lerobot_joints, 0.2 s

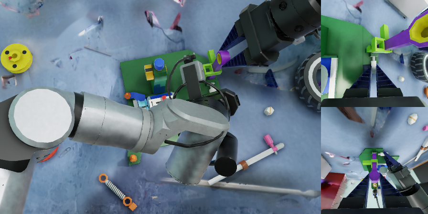R joints 90 -166 -96 -50 -136 78 -3, 463 -159 126, -10 48 -87, -98 -21 0, 30. L joints -95 14 -95 -87 42 61 -44, 413 -151 21, 58 -24 -78, 17 -90 40, 15. Camera 155 -2 858, 27 -3 -96, -1 -100 3
{"right_j1.pos": 90.3, "right_j2.pos": -165.8, "right_j3.pos": -95.6, "right_j4.pos": -50.2, "right_j5.pos": -135.9, "right_j6.pos": 78.2, "right_j7.pos": -3.2, "right_grip.pos": 29, "left_j1.pos": -94.6, "left_j2.pos": 13.5, "left_j3.pos": -95.1, "left_j4.pos": -86.8, "left_j5.pos": 41.9, "left_j6.pos": 61.2, "left_j7.pos": -44.3, "left_grip.pos": 14}

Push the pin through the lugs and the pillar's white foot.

{"right_j1.pos": 90.3, "right_j2.pos": -165.8, "right_j3.pos": -95.6, "right_j4.pos": -50.1, "right_j5.pos": -135.9, "right_j6.pos": 78.2, "right_j7.pos": -3.2, "right_grip.pos": 0, "left_j1.pos": -94.8, "left_j2.pos": 13.8, "left_j3.pos": -95.3, "left_j4.pos": -86.7, "left_j5.pos": 41.4, "left_j6.pos": 61.5, "left_j7.pos": -44.6, "left_grip.pos": 7}
